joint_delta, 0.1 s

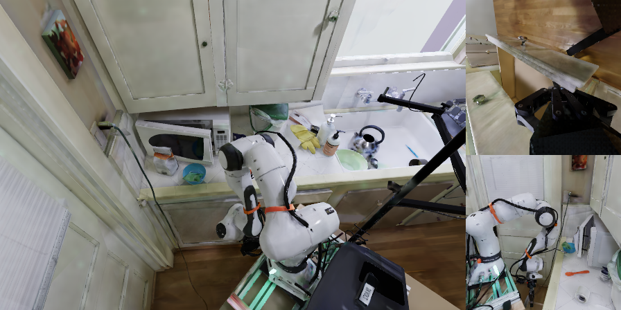R joints -24 70 9 -129 -100 128 119, 175 -143 -261, -33 -61 -72, 37 62 -69, 0. Camera -25 336 1051, 41 -47 -78, -75 -66 0

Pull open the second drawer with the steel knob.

R505504508495529488484500
